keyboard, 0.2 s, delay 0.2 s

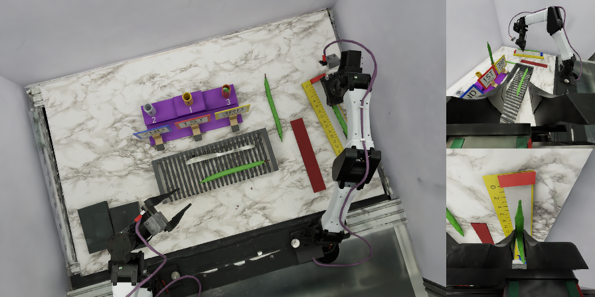R 376 1284 316, -6 98 18, 94 0 35, 17. L -116 1045 -23, 79 0 62, 62 0 -79, 49. Camera 1342, 0 99 11, 100 0 0

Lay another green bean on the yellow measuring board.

R> f9 x17
